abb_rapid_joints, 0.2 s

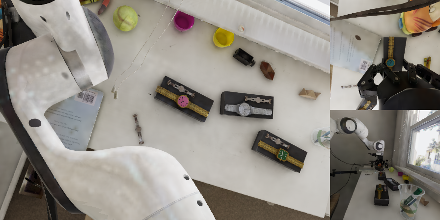R joints 33 27 4 -90 -3 118 112, 556 405 29, 1 0 -100, 96 28 1, 66. Camera 388 282 709, 11 -19 -98, 19 -96 21
MoveAbsJ [33.1,26.7,3.9,-89.6,-3.4,117.6,112.4], vmax, fine, tool0;
g_MoveTo 66.0;

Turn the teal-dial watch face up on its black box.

MoveAbsJ [33.2,27.7,4.0,-89.5,-3.1,118.0,112.7], vmax, fine, tool0;
g_MoveTo 25.3;
